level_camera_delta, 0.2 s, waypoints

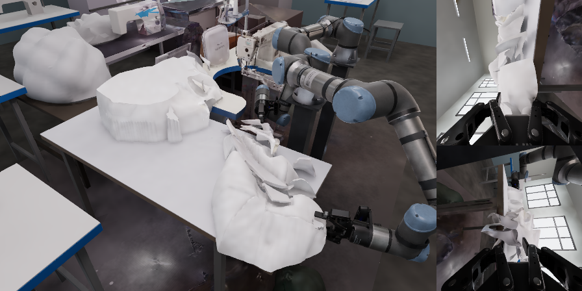R 219 814 1244, -14 12 -98, -10 -99 -10, 46. L 330 797 633, -93 1 36, 1 100 0, 61. Camera 810, 0 61 80, 100 -1 0

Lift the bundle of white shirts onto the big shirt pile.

R496493505502502499462 L499478507496500492460
